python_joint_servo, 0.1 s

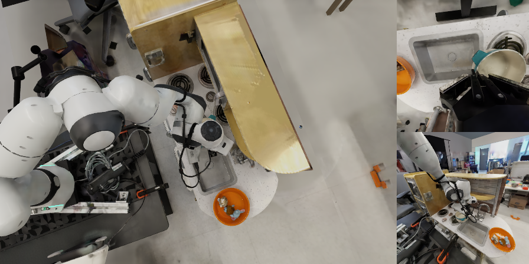R joints 24 64 -21 -100 47 156 -28, 602 1 143, 2 -1 -100, 4 100 -1, 4. Camera 511 -135 1370, 5 16 -99, 96 -30 0
arm.servo_j([0.418, 1.114, -0.364, -1.737, 0.826, 2.715, -0.486])
arm.gripper.move(0.004)

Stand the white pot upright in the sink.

arm.servo_j([0.347, 1.090, -0.369, -1.751, 0.791, 2.685, -0.632])
arm.gripper.move(0.000)
